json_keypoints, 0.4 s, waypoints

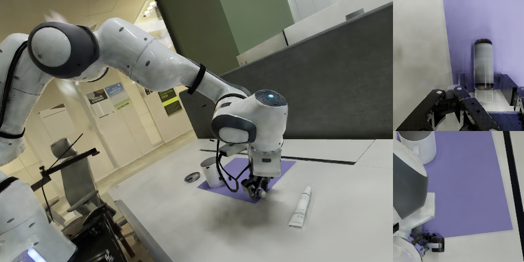R 579 -194 19, 3 50 -87, 100 -8 -1, 49. Camera 180 -693 407, 48 86 -19, 77 -51 -39
{"arm": {"points": [576.1, -253.6, 123.6, 545.1, -191.5, 19.9, 613.6, -196.7, 19.1]}}

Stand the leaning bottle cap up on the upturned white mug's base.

{"arm": {"points": [576.2, -251.5, 124.2, 546.0, -188.6, 20.6, 614.9, -194.1, 20.3]}}
